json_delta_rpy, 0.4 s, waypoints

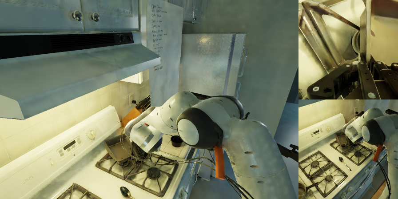R 640 -294 53, 56 4 -83, 77 -41 49, 9. Camera 175 351 763, 43 -81 -39, -88 -47 0

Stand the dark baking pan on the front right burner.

{"arm": {"position": {"x": -0.5, "y": 0.5, "z": 2.8}, "rotation": {"roll": -0.1, "pitch": 0.0, "yaw": -0.1}, "grip": 0.00}}
